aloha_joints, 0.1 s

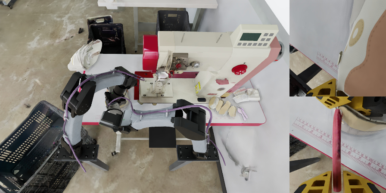R joints 78 112 75 -30 25 43, 155 106 73, 48 27 -83, 50 -87 1, 10. L joints -39 119 85 -81 -15 -65, 250 159 65, -14 45 -88, 35 -81 -47, 10. Camera -157 -19 862, 50 -2 -86, 0 -100 2
[-0.685, 2.069, 1.492, -1.412, -0.259, -1.135, 0.11, 1.366, 1.948, 1.316, -0.529, 0.429, 0.751, 0.11]

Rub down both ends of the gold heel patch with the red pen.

[-0.685, 2.069, 1.492, -1.412, -0.259, -1.135, 0.00, 1.368, 1.948, 1.316, -0.522, 0.448, 0.763, 0.00]
